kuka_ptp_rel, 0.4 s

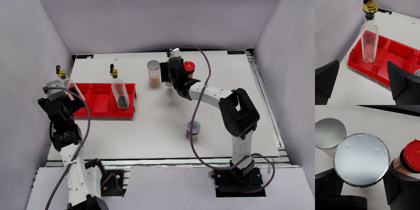R joints 36 111 79 11 23 9, 489 -23 164, 92 19 -35, 21 -98 1, 60. L joints 24 39 37 -8 0 0, 270 425 260, 90 40 -18, 41 -91 0, 85. Camera -199 17 952, 53 3 -85, -1 -100 -4

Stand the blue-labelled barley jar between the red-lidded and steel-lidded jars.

R: PTP_REL {A1 -1.30, A2 9.66, A3 4.98, A4 5.36, A5 1.74, A6 0.66}
R: GRIP(18.2)
L: GRIP(85.9)
